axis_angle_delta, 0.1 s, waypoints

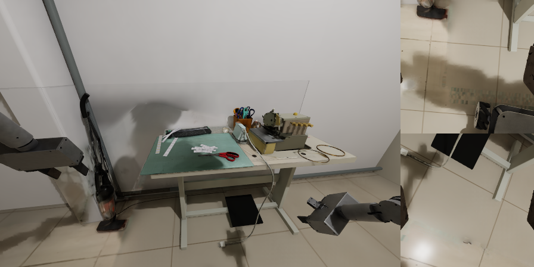R 446 -448 -87, 57 0 -82, 47 -82 32, 78. L 428 461 145, 42 9 -90, 20 -98 -1, 78. Base. Head 0 24. Camera 72 1 449, 91 1 -40, 1 -100 -1

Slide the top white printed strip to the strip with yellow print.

right position: 0.0 0.0 0.0
left position: 0.0 -0.1 0.0; rotation: -0.72 0.48 -0.49 0.7
base: 1.3 -0.4 -1.0
